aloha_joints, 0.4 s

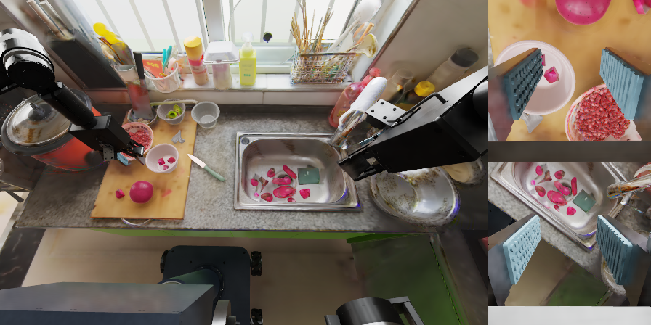R joints 56 23 -98 111 124 -3, 354 -408 607, 29 -3 -96, 61 -77 21, 48. L joints -12 69 -74 80 -97 -59, 469 160 333, 0 0 -100, -11 99 0, 48. Torso joints 189. Base. Camera 186 -214 920, 43 1 -90, 2 -100 -1
[-0.210, 1.208, -1.284, 1.404, -1.698, -1.037, 0.57, 0.982, 0.399, -1.709, 1.943, 2.165, -0.051, 0.57, 0.189, 0.000, 0.000, 0.000]

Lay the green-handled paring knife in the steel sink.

[-0.210, 1.208, -1.284, 1.404, -1.698, -1.037, 0.60, 0.784, 0.630, -1.542, 1.864, 2.044, -0.053, 0.60, 0.189, 0.000, 0.000, -0.005]
